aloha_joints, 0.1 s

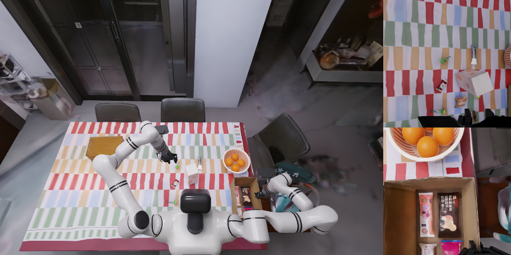R joints 1 46 -112 -111 -97 -69 203, 193 -396 148, 2 3 -100, -1 -100 -3, 4. L joints -79 -58 120 79 69 97 -234, 333 118 358, 0 -25 -97, 0 -97 25, 30. Camera -111 26 1373, 55 -1 -84, 0 -100 1
[-1.373, -1.008, 2.099, 1.378, 1.197, 1.691, -4.077, 0.49, 0.020, 0.808, -1.946, -1.936, -1.695, -1.213, 3.537, 0.06]

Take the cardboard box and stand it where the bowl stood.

[-1.373, -1.008, 2.099, 1.378, 1.197, 1.691, -4.077, 0.47, 0.025, 0.831, -1.963, -1.926, -1.718, -1.205, 3.537, 0.00]
